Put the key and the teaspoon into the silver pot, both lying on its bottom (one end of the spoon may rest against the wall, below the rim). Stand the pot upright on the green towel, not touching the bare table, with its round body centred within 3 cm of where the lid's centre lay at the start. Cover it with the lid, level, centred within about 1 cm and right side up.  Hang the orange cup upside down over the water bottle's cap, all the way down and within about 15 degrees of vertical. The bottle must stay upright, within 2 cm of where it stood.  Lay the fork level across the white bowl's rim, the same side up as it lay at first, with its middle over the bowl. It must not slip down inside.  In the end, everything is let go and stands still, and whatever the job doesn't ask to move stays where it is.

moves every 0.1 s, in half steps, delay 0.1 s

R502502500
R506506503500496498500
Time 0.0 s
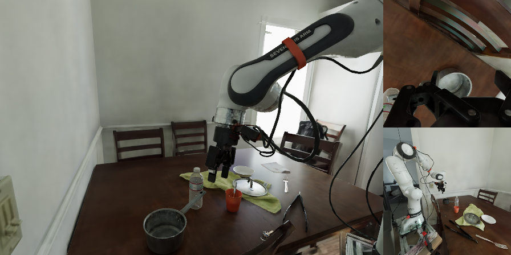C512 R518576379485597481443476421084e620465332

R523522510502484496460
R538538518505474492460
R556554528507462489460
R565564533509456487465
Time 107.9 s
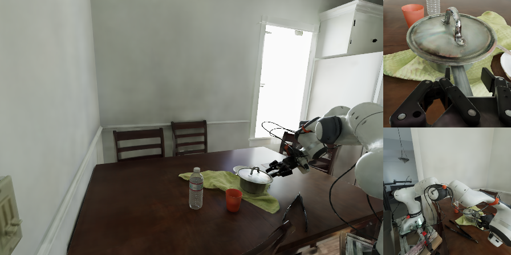C512 R611623497411540480477498597050e641537411

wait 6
R500492498
R502484498
R505448494
R507410491500502500500
R493406465500510502500
R479412434500516504500
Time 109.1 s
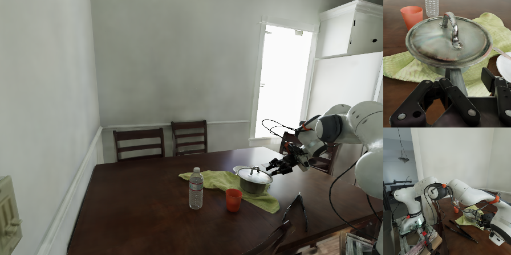C512 R612618499411541481478497597050e641534411

R477440431498514504500
R465462412500518504500
R454476401502520504500
R445482388504524504500
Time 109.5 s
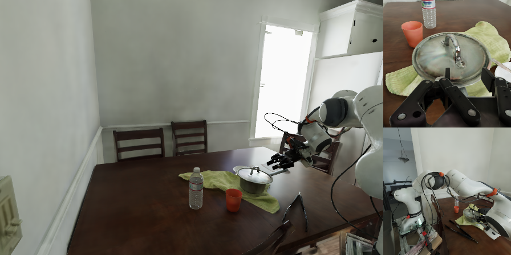C512 R609609494409539487485498599050e639518407

R444478380504526504534
R444474376504526502534
R446470374504528502532
R444470374506528503522
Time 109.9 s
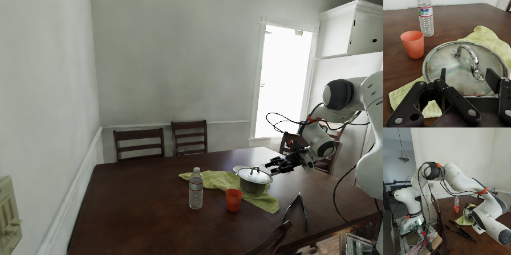C512 R602609483407536497497499600066e635504401

R444472376506528503513
R444476376506528501500
R442484380506530501500
R439488383506530501500
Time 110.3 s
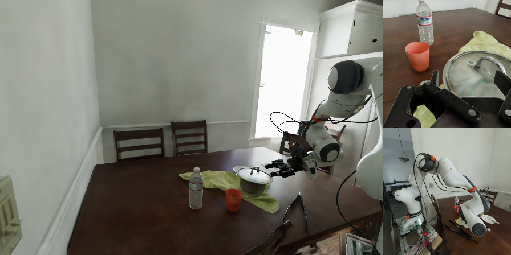C512 R594607470406532510511499599084e631491392

R437494385504530500500
R437502389504528498500
R436510395504528498500
R438514399504530498500
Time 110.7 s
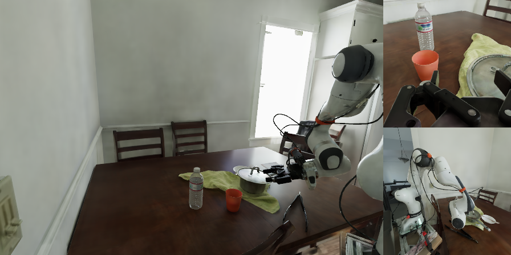C512 R584608458408530525526500597084e628484385

R437524405504530498500
R439532409504528498500
R440536416504526498500
R460526436504518496500
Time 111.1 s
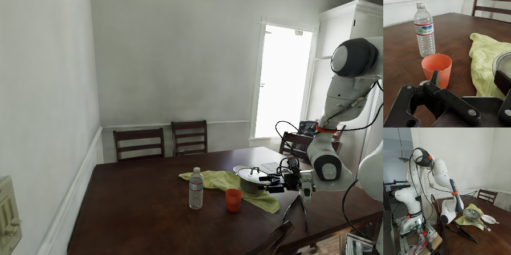C512 R574612448412527539541502591084e624481382

R467528446505516494500
R472530459505516494500
R472534461504514496500
R472538461504512496500
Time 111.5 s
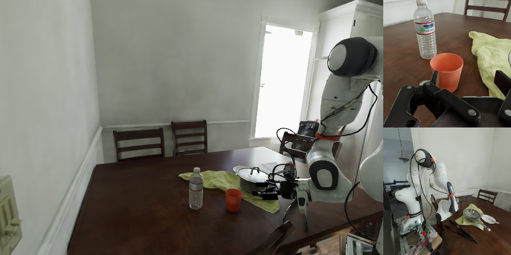C512 R568616443416526547549502587084e621481383

R476534463504510496500
R481528468506508499500
R489518473506506499500
R492514475506504499500
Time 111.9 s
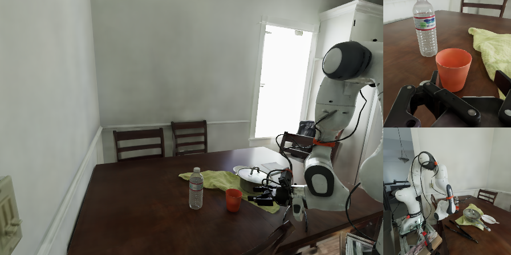C512 R564620440418527551554502584084e619484386

R492514475506504497500
R490514475506504497500
R487514473504504498500
R487514473504504498500
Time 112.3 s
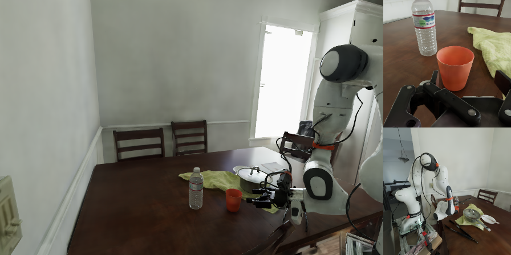C512 R562622440419526553556502583084e619486388

R492510475504504496500
R496508478506502497500
R500504478506500497500
R502502478506500497500
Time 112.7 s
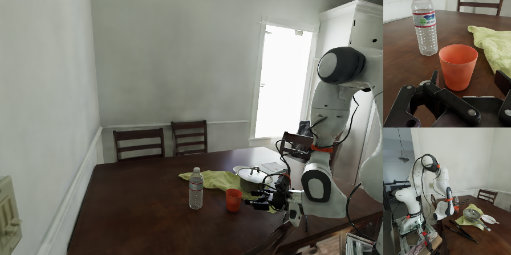C512 R561623439420526554557503582084e618487389

R502500480506500497500
R502500480506500497500
R504500482
R503500486
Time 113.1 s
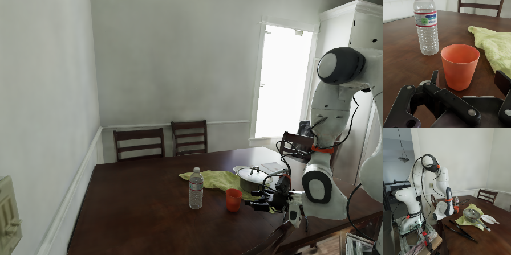C512 R561623438420526555557501582084e618487389

R503500494
hold
hold
hold
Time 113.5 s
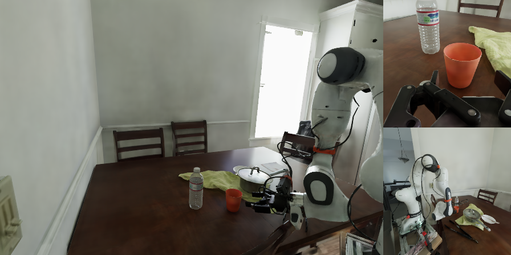C512 R561624436421526555557500582084e618487389

R478512518
R458522534
R454526536
R446532539
